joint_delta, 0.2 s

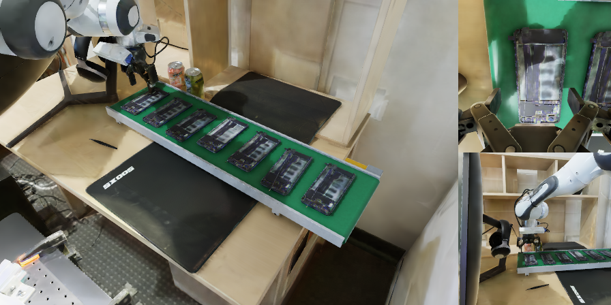R joints 18 54 12 -69 -12 122 30, 686 330 93, 0 0 -100, 0 -100 0, 88. Camera 102 -468 646, 60 44 -67, 59 -81 -1

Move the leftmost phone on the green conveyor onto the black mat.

R496496499484500513498500
